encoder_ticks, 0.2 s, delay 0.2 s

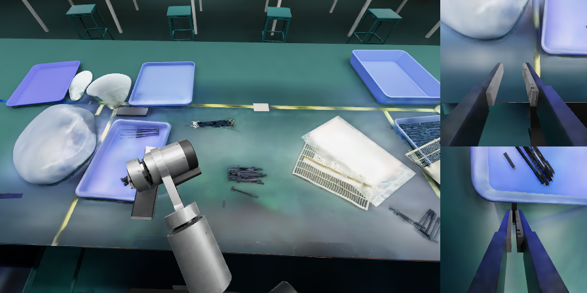R joints 145 -118 -104 -50 2 87 -59, 471 57 57, 29 27 -92, 96 -5 29, 4. L joints -110 -80 109 -134 -13 130 -28, 404 397 133, 33 0 -94, -1 -100 0, 24. Camera 274 -154 584, 55 1 -83, 3 -100 0
3697,708,860,1478,2073,3033,1376,4,798,1136,3292,525,1901,3532,1734,24

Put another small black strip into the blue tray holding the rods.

3689,662,896,1612,2032,2807,1587,0,800,1140,3285,525,1897,3530,1739,25
